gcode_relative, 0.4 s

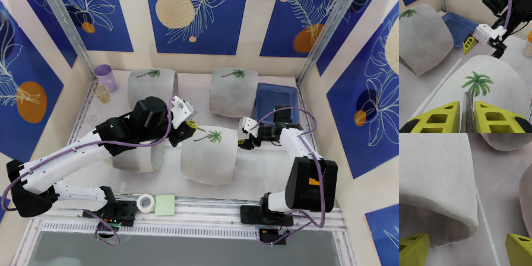R 294 -197 145, 31 77 -56, 95 -21 24, 63. L 207 -13 331, 46 -74 -49, -85 -53 0, 11. Camera -180 -42 930, 51 1 -86, 3 -100 1

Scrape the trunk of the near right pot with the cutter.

T1 G91 G1 X1.0 Y8.1 Z-4.2 A-0.3 B0.0 C-0.6 S63.8
T2 G91 G1 X-0.6 Y-5.8 Z-6.2 A1.0 B0.9 C-0.4 S0.0
